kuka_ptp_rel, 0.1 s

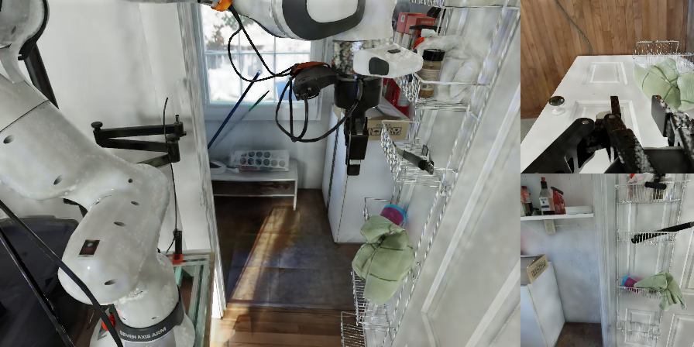R joints -1 -32 15 -135 4 108 25, 392 102 376, 8 -6 -100, 24 97 -4, 36. Camera 188 -374 664, 6 84 -53, 100 -7 0

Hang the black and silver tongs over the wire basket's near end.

PTP_REL {A1 -1.28, A2 1.82, A3 0.25, A4 1.75, A5 1.15, A6 -0.22, A7 5.16}
GRIP(35.5)
